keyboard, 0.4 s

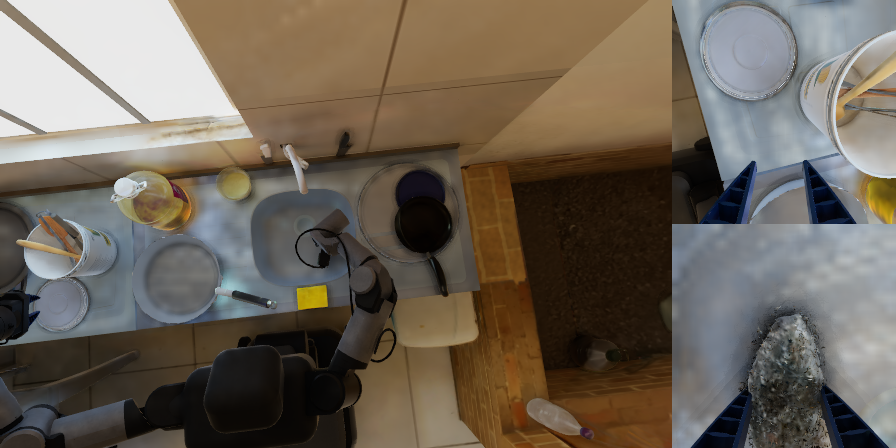R -28 1439 141, -1 100 -7, -99 0 17, 48. L -840 1063 -78, -21 96 18, 4 -17 98, 35. Camera 1453, 0 99 14, 100 0 0

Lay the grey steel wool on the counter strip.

R> r5 x42
